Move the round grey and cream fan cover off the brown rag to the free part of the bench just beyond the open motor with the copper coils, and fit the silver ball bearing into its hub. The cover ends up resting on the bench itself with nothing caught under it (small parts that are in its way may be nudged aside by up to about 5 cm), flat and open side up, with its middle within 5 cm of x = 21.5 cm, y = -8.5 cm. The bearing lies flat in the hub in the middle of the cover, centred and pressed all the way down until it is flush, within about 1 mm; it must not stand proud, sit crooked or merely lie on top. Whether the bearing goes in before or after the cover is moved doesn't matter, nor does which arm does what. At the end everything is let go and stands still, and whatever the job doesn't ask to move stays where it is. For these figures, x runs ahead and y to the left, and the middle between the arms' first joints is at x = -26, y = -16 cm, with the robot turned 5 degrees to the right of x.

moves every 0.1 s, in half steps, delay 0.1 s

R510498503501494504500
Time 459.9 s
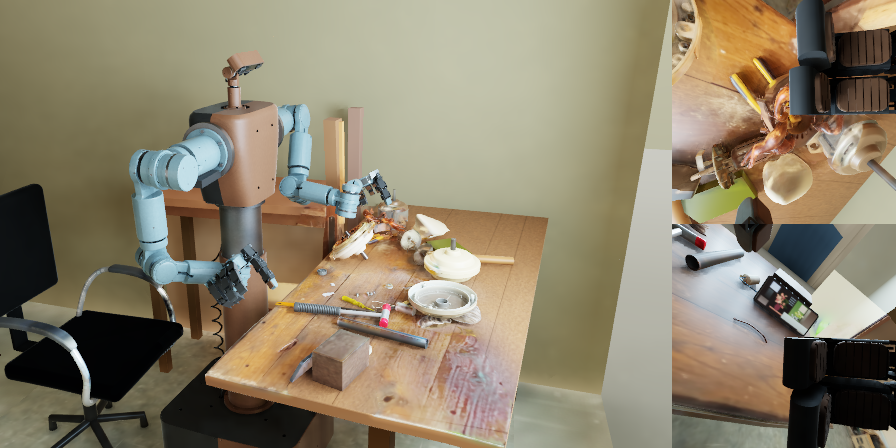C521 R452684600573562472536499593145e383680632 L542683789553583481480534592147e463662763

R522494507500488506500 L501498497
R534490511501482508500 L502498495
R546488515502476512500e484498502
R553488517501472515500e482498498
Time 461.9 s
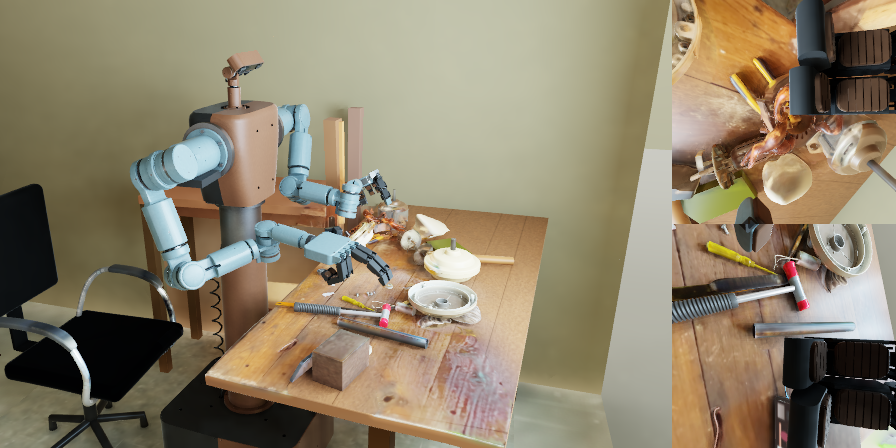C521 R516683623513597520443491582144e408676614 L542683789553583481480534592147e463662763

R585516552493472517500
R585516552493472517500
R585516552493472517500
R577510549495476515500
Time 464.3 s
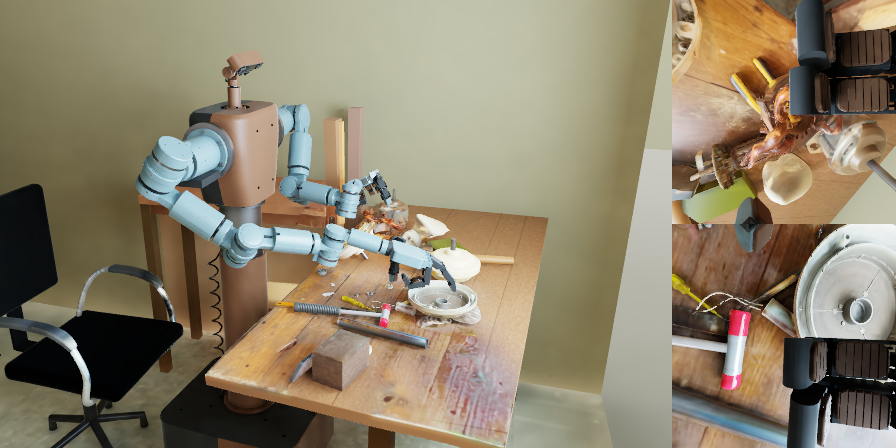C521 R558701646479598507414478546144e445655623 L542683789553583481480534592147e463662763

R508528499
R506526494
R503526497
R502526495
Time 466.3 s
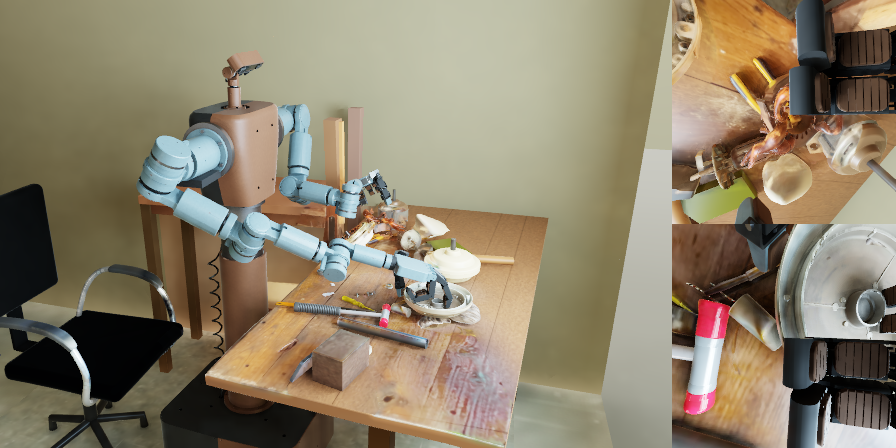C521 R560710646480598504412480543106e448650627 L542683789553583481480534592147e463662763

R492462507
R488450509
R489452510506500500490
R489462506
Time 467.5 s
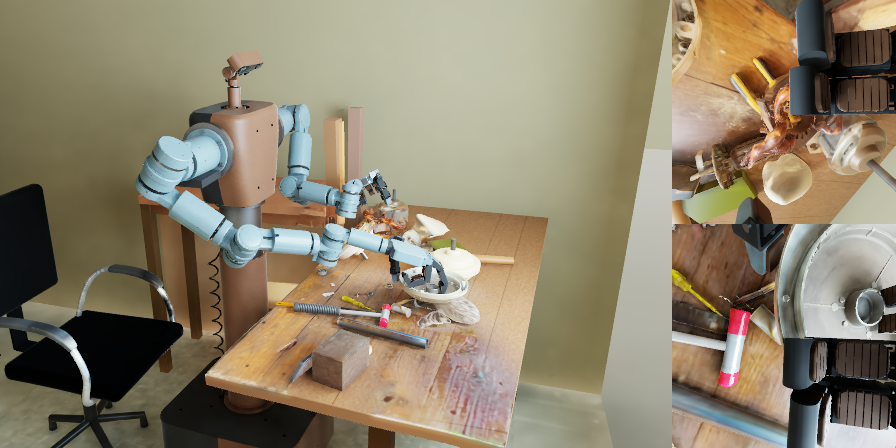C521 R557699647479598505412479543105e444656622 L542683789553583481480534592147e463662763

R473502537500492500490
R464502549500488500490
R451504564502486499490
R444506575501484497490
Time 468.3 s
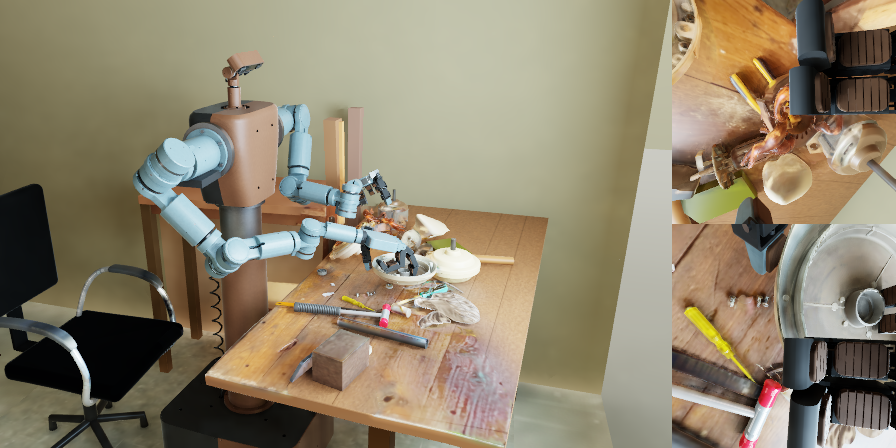C521 R539700673481598501405481524105e434665622 L542683789553583481480534592147e463662763

R451510571500482500490
R462514565500484500490
R473522561502484499490
R481530558500482500490
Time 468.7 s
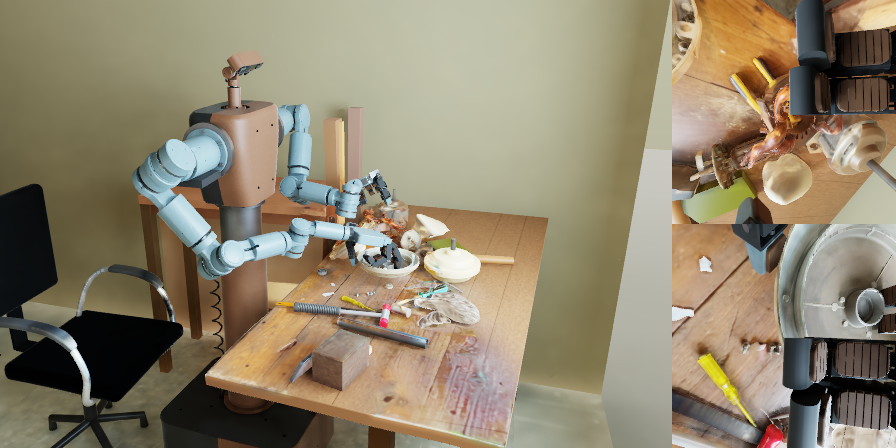C521 R527703690482598499402482510105e430668626 L542683789553583481480534592147e463662763

R487530547498484501490
R492528537500486500490
R492524524500490500490
R491524516
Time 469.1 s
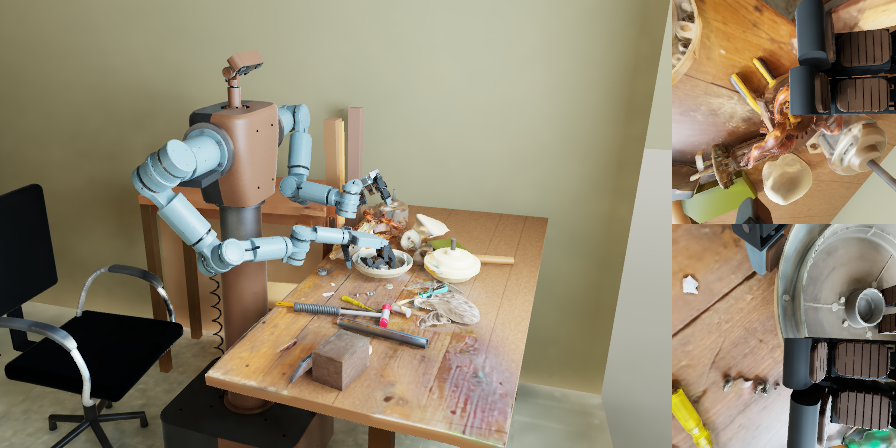C521 R525708699482598497402482499105e430669631 L542683789553583481480534592147e463662763

R488522509
R486520503
R489518500
R490514497
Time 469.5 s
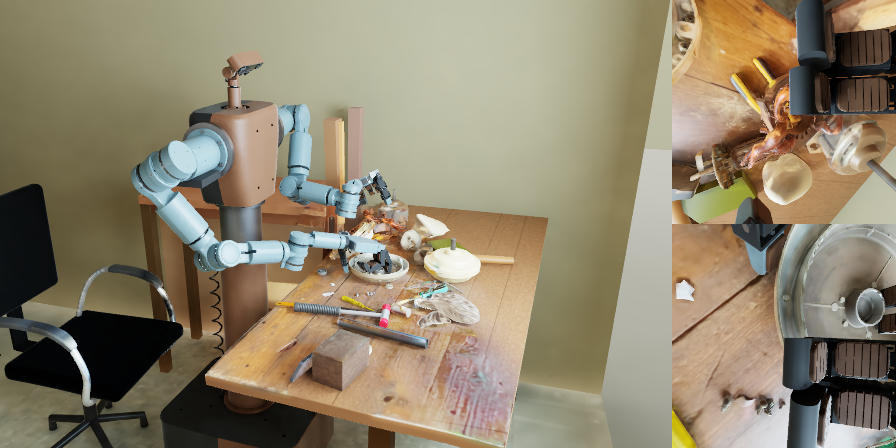C521 R522713701482598497402482497105e426671634 L542683789553583481480534592147e463662763

R495506498500500500536
R497502499500500500536
R500502500500500500517
hold
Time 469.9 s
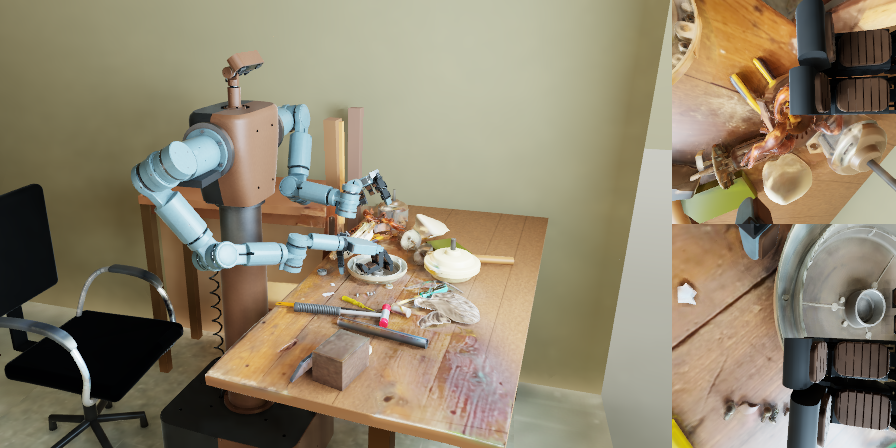C521 R521714701482598498402482497126e424672635 L542683789553583481480534592147e463662763

hold
hold
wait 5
R497484499
R497470497
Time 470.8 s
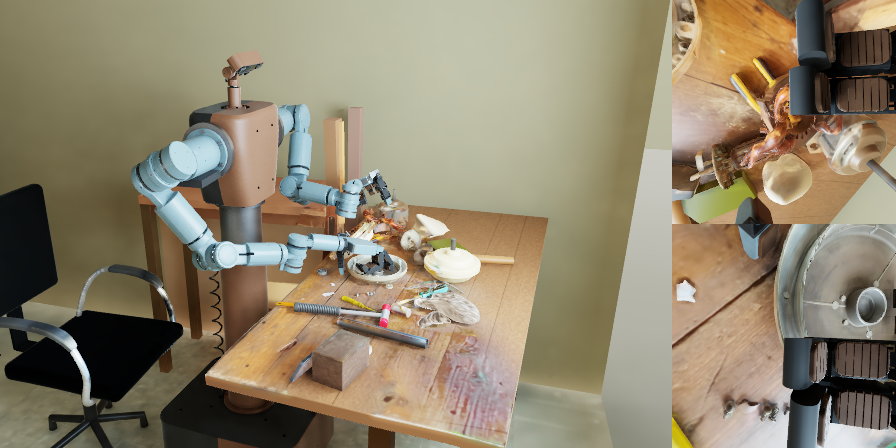C521 R521715701482598497402482497127e424672635 L542683789553583481480534592147e463662763

R490452497
R486440497499500498500
R450458509502502487460
R416480522505504477460
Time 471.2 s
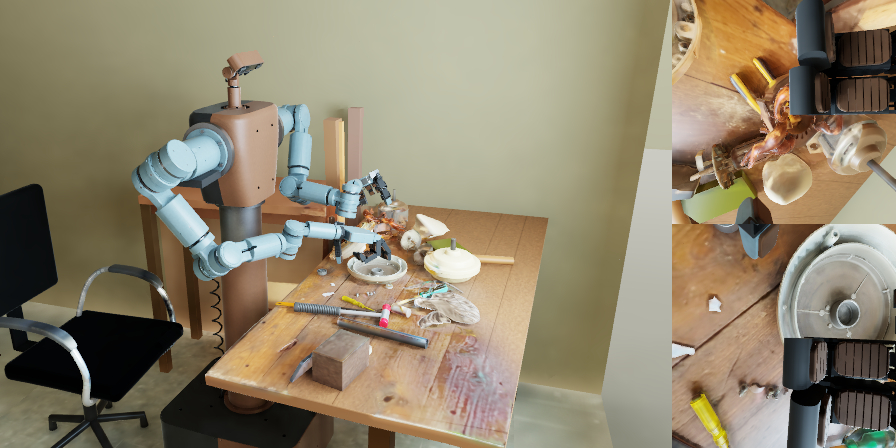C521 R518703701485599497401485498111e426671627 L542683789553583481480534592147e463662763

R403504526505504477473
R407512525503504478479
R422516520499504479490
R436514517498502482494
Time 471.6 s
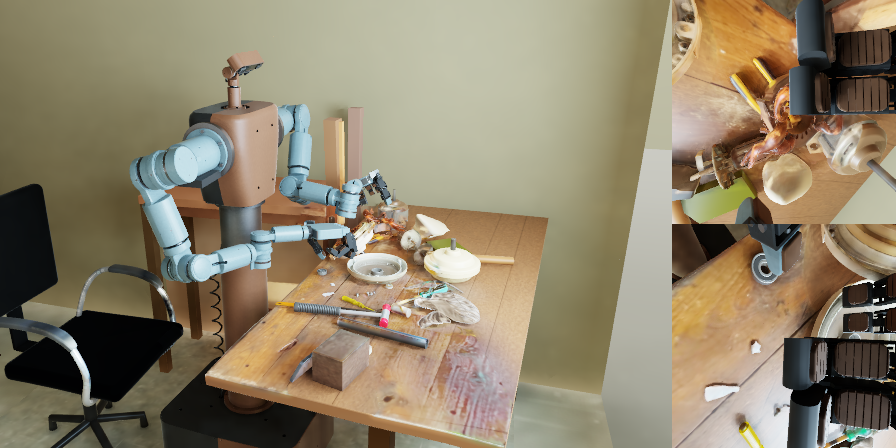C521 R499703707503600501400503501061e406679629 L542682789553583481480534592147e463662763

R453510513497500486495
R467508508498502490500
R484504504
R496502501
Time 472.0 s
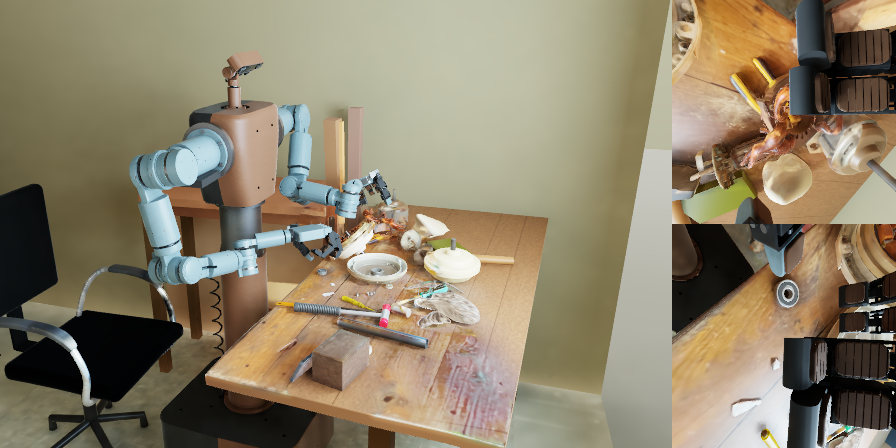C521 R490704709513599500401513502055e400680628 L542682789553583481480534592147e463662763

hold
hold
R502514493
R506526487
R508534487
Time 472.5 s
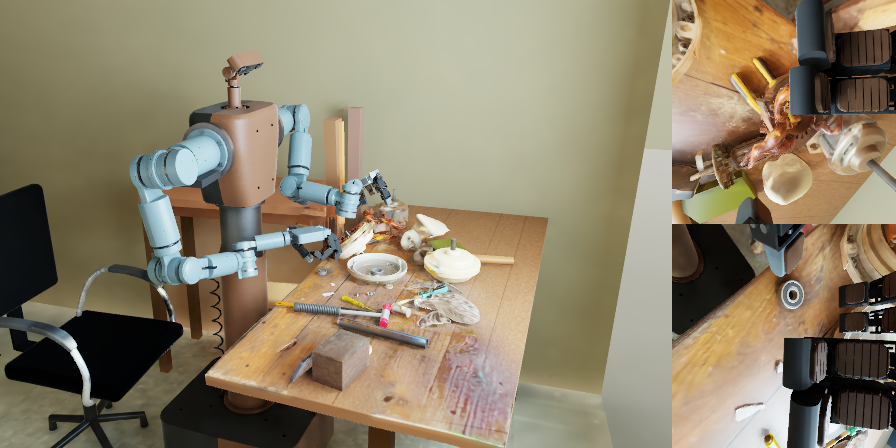C521 R490707708512599500401512502055e400680627 L542682789553583481480534592147e463662763

R507540489
R504534492
R501528496
R502522499
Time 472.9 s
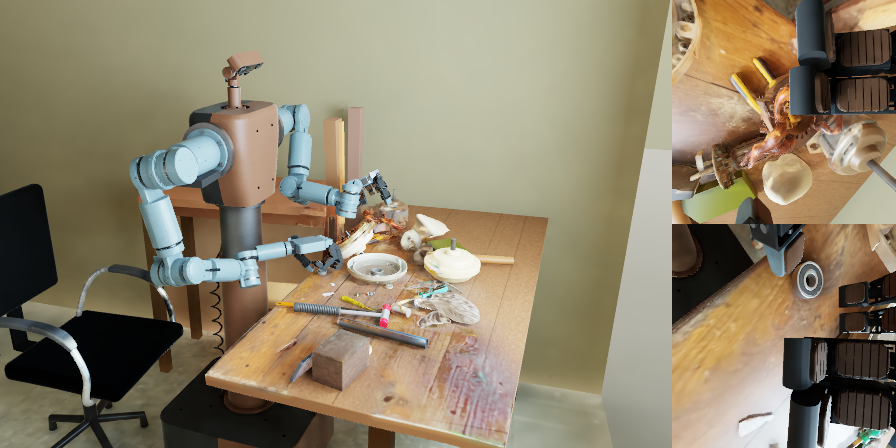C521 R491713707512599500401512502055e403679626 L542682789553583481480534592147e463662763

R502520499
R500510500
hold
hold
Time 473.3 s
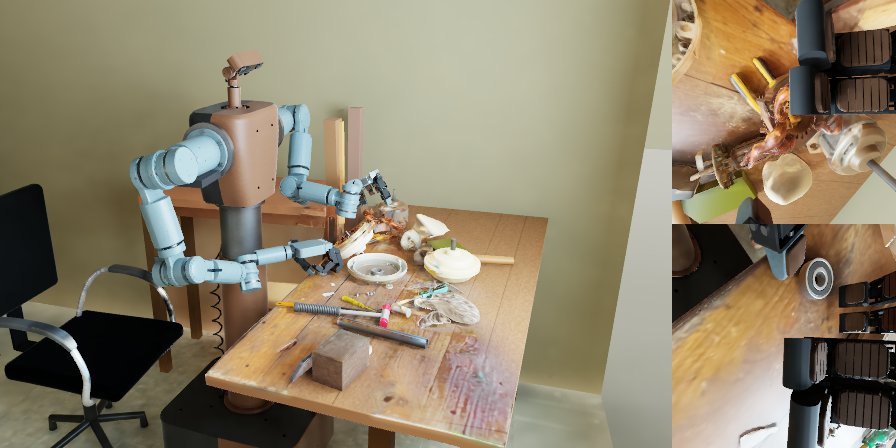C521 R491717707513599501401513502052e404679626 L542682789553583481480534592147e463662763

hold
R501502497498500501487
R501502497498500501487
hold
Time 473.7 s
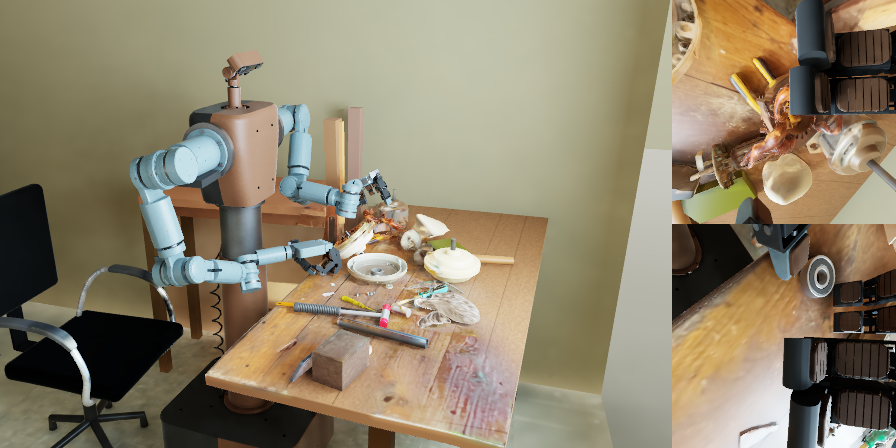C521 R491717707513599499401513502041e404679626 L542682789553583481480534592147e463662763

hold
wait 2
R500500500500500500492
R500500500500500500492
hold
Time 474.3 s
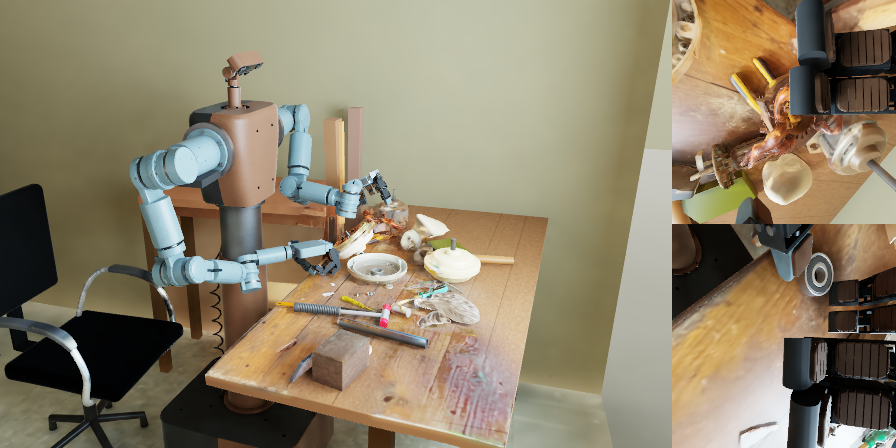C521 R491717706513599499401513502034e404679626 L542682789553583481480534592147e463662763

hold
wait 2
R500500500500500500491
R500500500500500500491
hold
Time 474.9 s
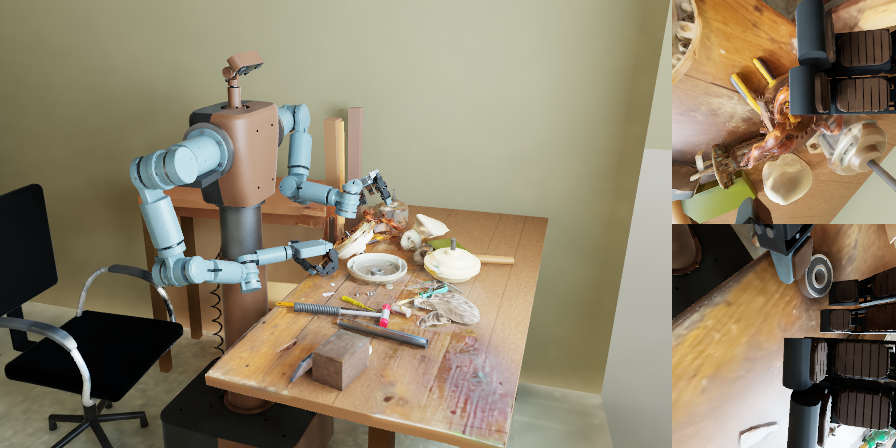C521 R491717706513599499401513502027e404679626 L542682789553583481480534592147e463662763

hold
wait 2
R498490501
R500480500
R499468498
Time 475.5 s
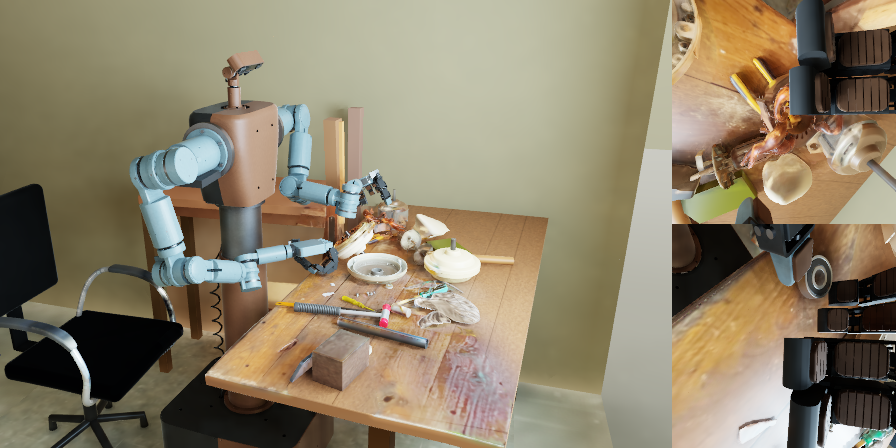C521 R491716706513599499401513502025e404679626 L542682789553583481480534592147e463662763

R499458496
R497462499
R499470498
R500484500
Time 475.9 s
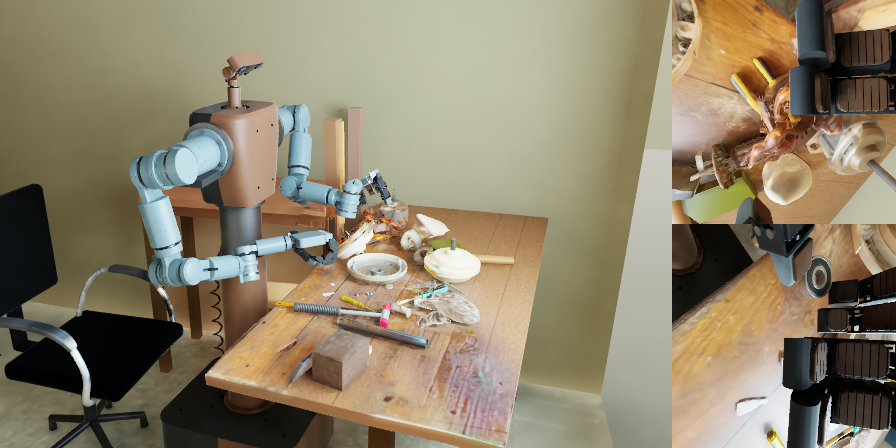C521 R491708706513599499401513502025e401679625 L542682789553583481480534592147e463662763

R499496503
hold
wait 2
R516496496
R530490495
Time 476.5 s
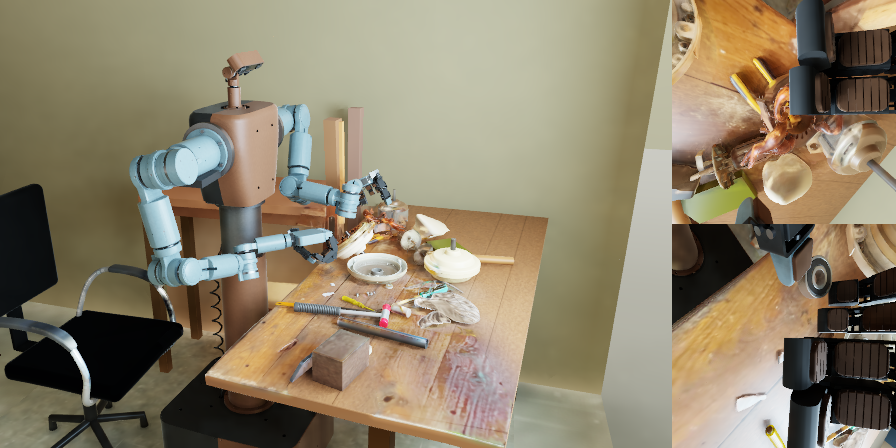C521 R491707706513599499401513502025e401679625 L542682789553583481480534592147e463662763

R550486492
R565484491
R586484490
R600486494499502498500
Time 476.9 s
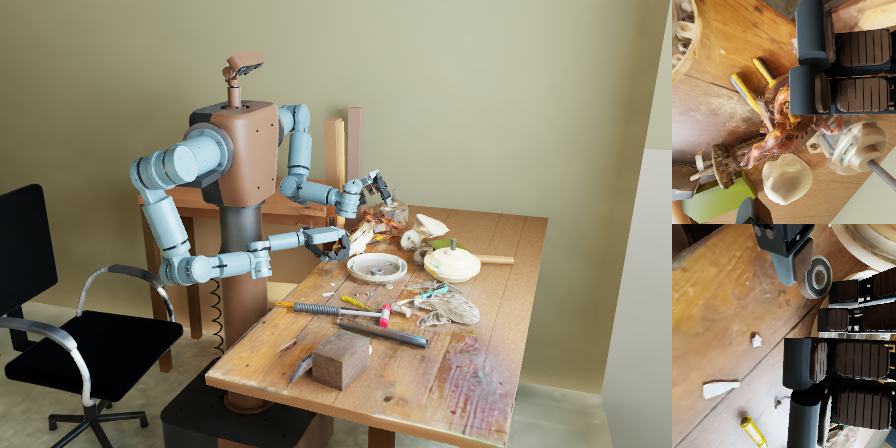C521 R503704704512599499401512502025e410677626 L542682789553583481480534592147e463662763

R602494495
R597500497499502496500
R586504497496500495500
R574508499
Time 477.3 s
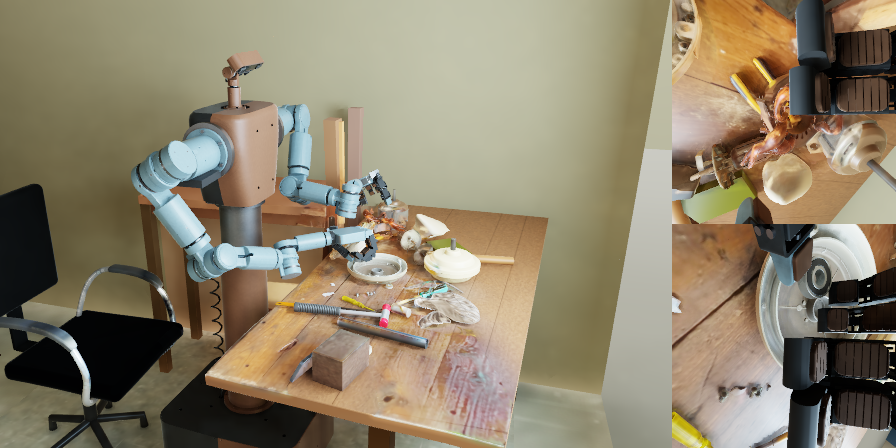C521 R524704703513599500401513504025e426670629 L542682789553583481480534592147e463662763

R556514503
R542522504
R527518503
R518512502
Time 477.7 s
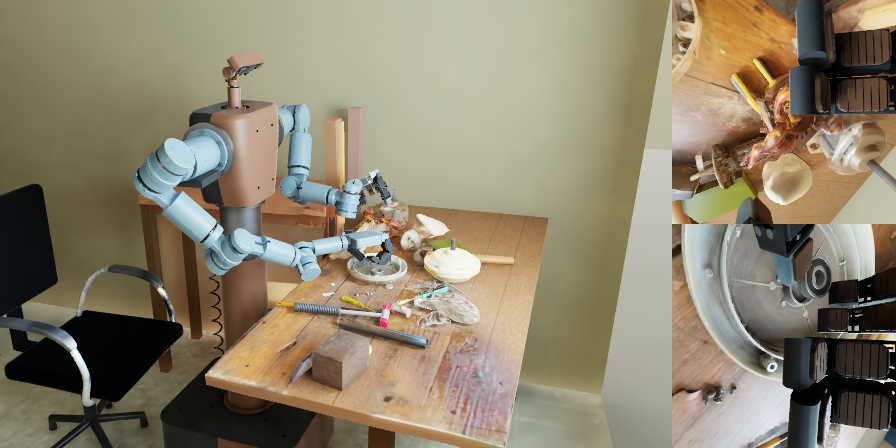C521 R535708704513599499401514503025e436663635 L542682789553583481480534592147e463662763

R510506503
hold
hold
hold
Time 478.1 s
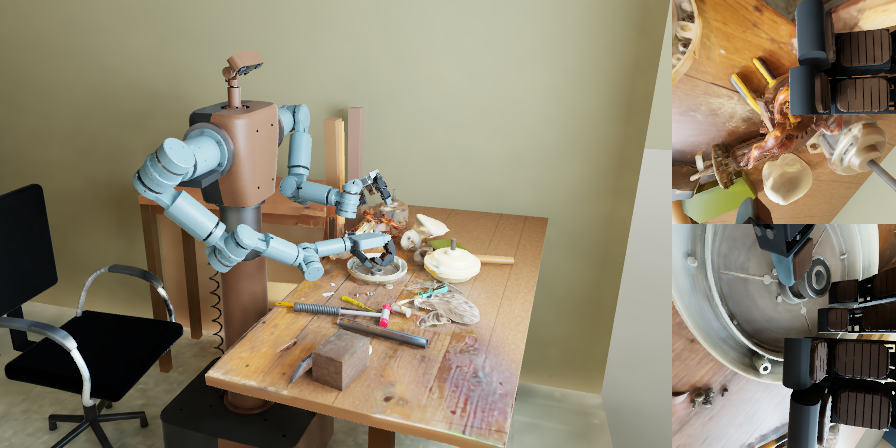C521 R537709704514599498401514503025e438662638 L542682789553583481480534592147e463662763

R500506500
R498514501
R497516499
R500514500
R500512500
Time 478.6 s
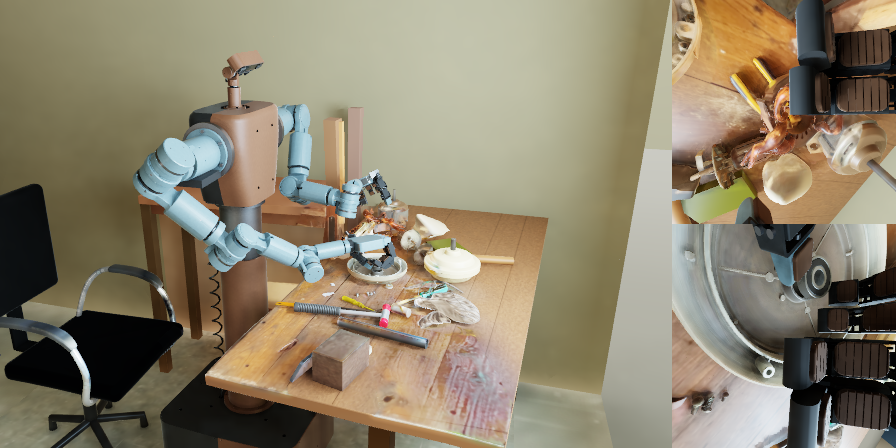C521 R537711704514599499401514503025e438661639 L542682789553583481480534592147e463662763

R500508500
R500508500
R500508500
hold
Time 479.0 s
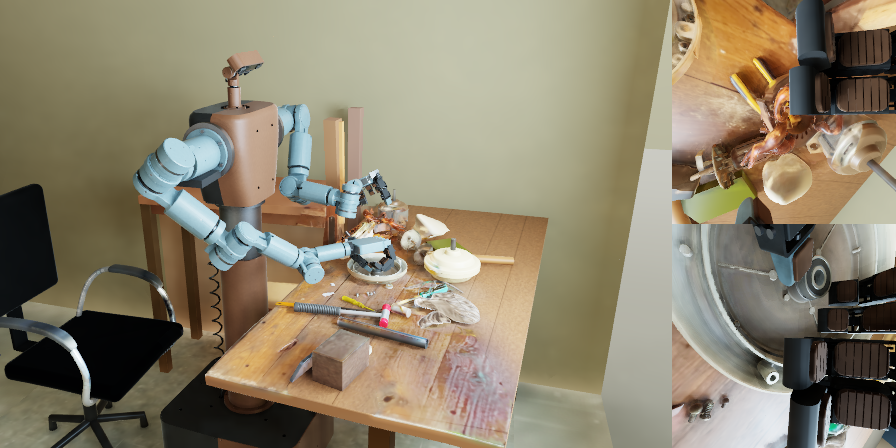C521 R537713704514599499401514503025e438661641 L542682789553583481480534592147e463662763

hold
hold
hold
R500500500500502500515
R500498500500502500515
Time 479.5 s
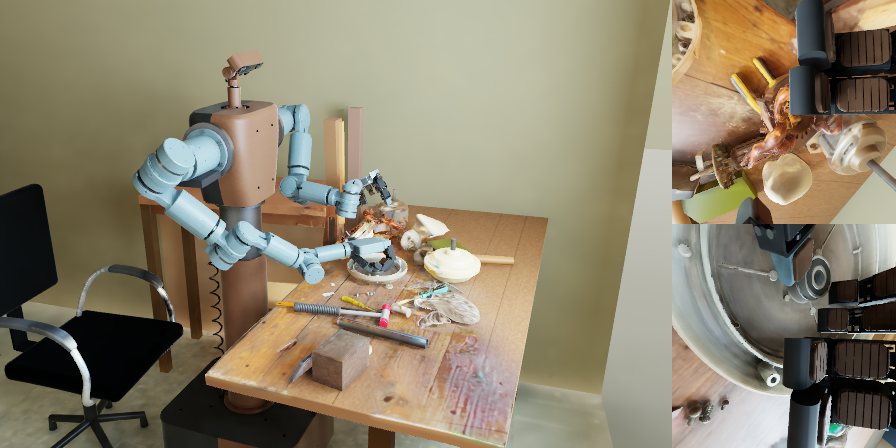C521 R537713704515599498401515503028e438661642 L542682789553583481480534592147e463662763

R498498501500500500512
R499498498500500500509
R502488499
R501478502
